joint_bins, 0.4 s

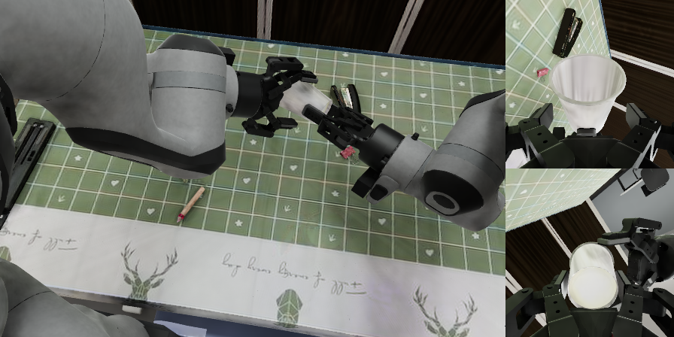R joints -2 14 3 -151 117 98 3, 469 -29 191, 45 89 0, -74 38 56, 54. L joints -20 -2 3 -148 -112 137 -10, 470 2 203, 41 -79 -46, 50 -24 84, 85. Camera 6 -5 812, 45 10 -89, 20 -98 0

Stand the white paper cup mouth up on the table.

128 128 128 128 128 128 128 162 129 128 127 128 126 129 130 184
